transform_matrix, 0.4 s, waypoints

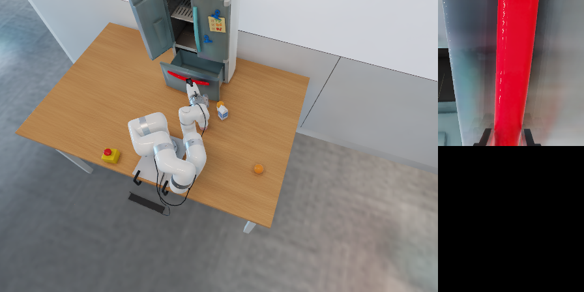R 377 15 162, 75 64 -14, -11 -9 -99, 21. Camera -451 -514 1257, 42 17 -89, 37 -93 -1
matrix: 0.648 -0.111 0.753 0.377 -0.762 -0.088 0.642 0.015 -0.005 -0.990 -0.141 0.162; gripper: 0.021

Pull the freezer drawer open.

matrix: 0.648 -0.111 0.754 0.370 -0.762 -0.088 0.642 0.014 -0.005 -0.990 -0.141 0.162; gripper: 0.045
